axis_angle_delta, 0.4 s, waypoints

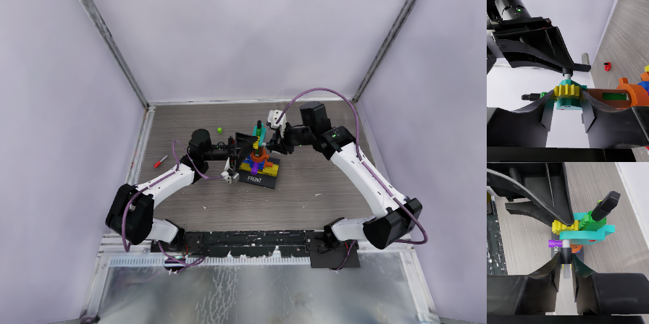R 277 -65 285, 28 82 -50, 96 -25 13, 18. L 283 -8 279, 0 -100 -3, -10 3 -99, 45. Camera -164 11 956, 49 2 -87, -1 -100 -3

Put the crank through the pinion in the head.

right position: 0.1 0.5 0.1; rotation: 0.75 0.24 0.62 0.4; gripper: 0.0
left position: 0.0 0.0 0.0; rotation: -0.01 0.09 -1.00 0.1; gripper: 0.0
